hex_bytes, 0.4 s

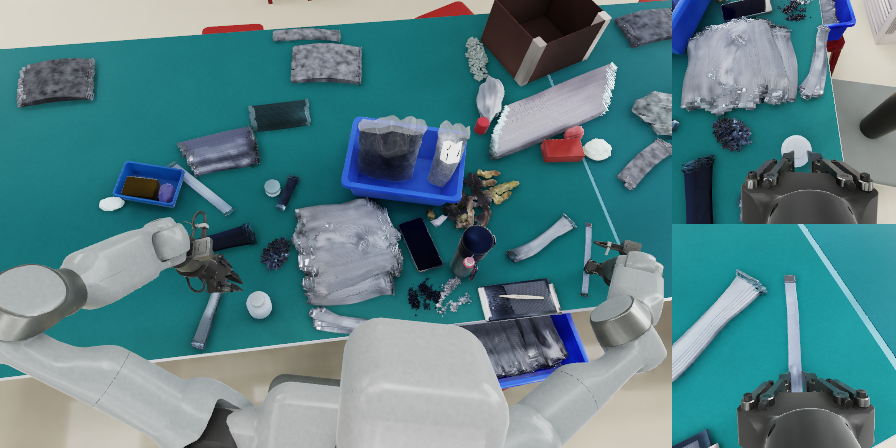R 776 1372 555, 12 91 39, 96 0 -27, 17. L -217 1184 427, 42 91 3, 8 0 -100, 20. Camera 1384, 2 89 45, 100 -2 0

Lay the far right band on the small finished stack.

8317F47058057F77FCFFF800800800800800800C75
